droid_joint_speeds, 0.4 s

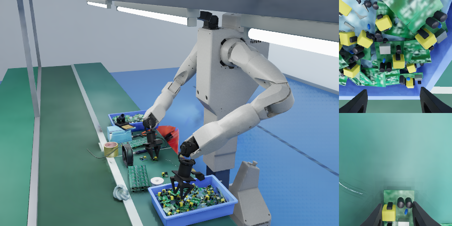R joints -25 -31 61 90 19 -31 59, 441 1 29, -5 37 -93, 99 17 2, 33. L joints 25 77 -56 -91 -78 -39 27, 500 553 126, 27 11 -96, -14 99 7, 57. Camera 960 1699 960, -32 -88 -34, -94 34 0

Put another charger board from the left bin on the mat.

[0.00, 0.00, 0.00, 0.00, 0.01, 0.00, 0.00, 0.47, 0.00, 0.00, 0.00, 0.00, 0.00, 0.00, 0.00, 0.35]
